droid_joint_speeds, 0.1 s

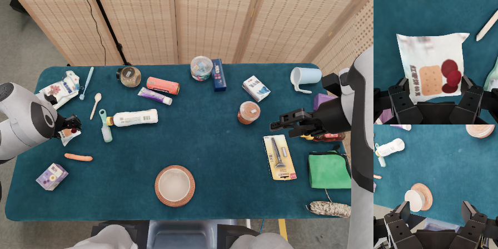R joints 122 33 -149 -139 42 90 -86, 369 -263 341, 0 52 -86, 0 -86 -52, 72. L joints 15 11 15 -144 -6 154 -42, 405 485 74, 0 0 -100, 52 -85 0, 66. Camera 173 -16 854, 36 3 -93, 7 -100 -1

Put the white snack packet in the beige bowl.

[0.00, 0.00, 0.00, 0.00, 0.00, 0.00, 0.00, 0.15, -0.01, -0.01, 0.01, 0.00, 0.00, 0.00, -0.01, 0.22]
